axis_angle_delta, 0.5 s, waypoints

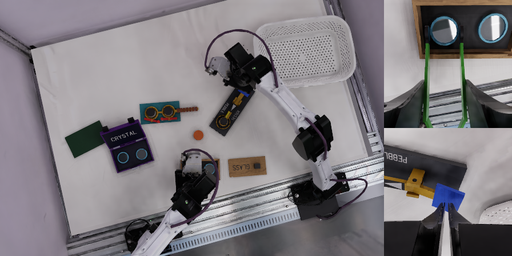R 417 -132 86, 10 14 -99, 81 -58 0, 0. L 134 132 68, 34 -8 -94, -23 -97 0, 49. Camera 219 108 1322, 8 -2 -100, -26 -97 0

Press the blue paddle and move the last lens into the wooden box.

right position: -0.2 2.0 1.1; rotation: 0.58 -0.41 0.71 4.0; gripper: 1.5
left position: 0.0 -0.1 0.1; rotation: -0.91 -0.41 0.06 0.1; gripper: 4.5
